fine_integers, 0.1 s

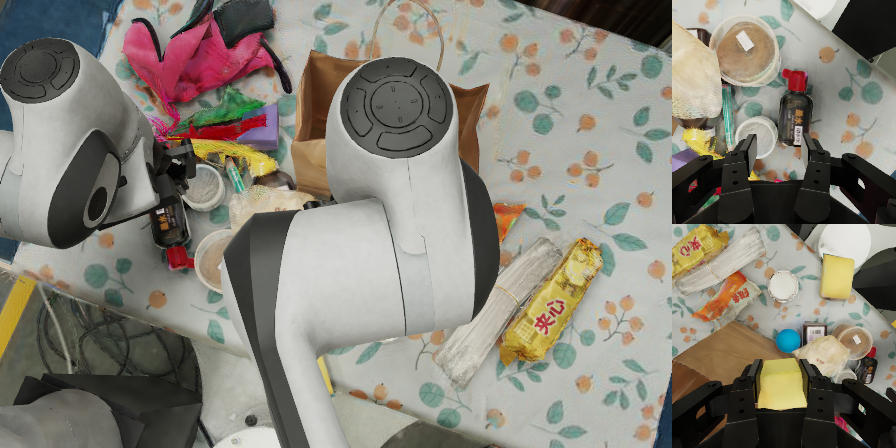R 374 -15 310, 1 1 -100, -67 74 0, 33. L 337 242 125, -5 -14 -99, -65 75 -7, 41. Camera 203 -44 1125, 17 7 -98, 37 -93 0
37354,-1480,31038,-11291,29169,32,3342,33718,24233,12549,10597,-28543,1708,4091

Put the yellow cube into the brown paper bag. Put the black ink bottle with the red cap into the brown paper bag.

43452,-3238,31057,-7941,30358,45,3,31287,23749,11615,10196,-29517,300,6583
